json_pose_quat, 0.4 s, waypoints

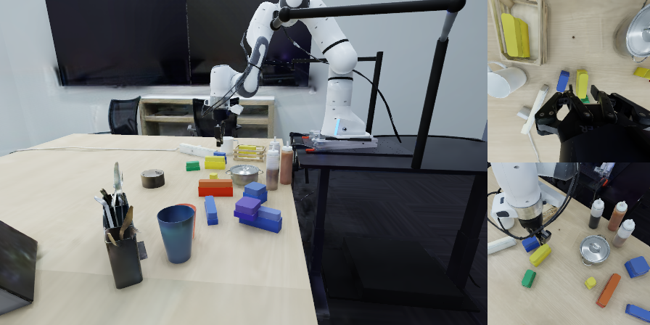R 545 128 119, 2 1 -100, -2 100 1, 48. Camera 282 1336 430, 12 -94 -31, -99 -12 0
{"arm": {"position": [0.545, 0.128, 0.119], "rotation": [0.012, -0.012, 1.000, 0.005], "gripper": 0.048}}

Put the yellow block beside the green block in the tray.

{"arm": {"position": [0.563, 0.144, 0.096], "rotation": [0.000, -0.014, 1.000, 0.002]}}
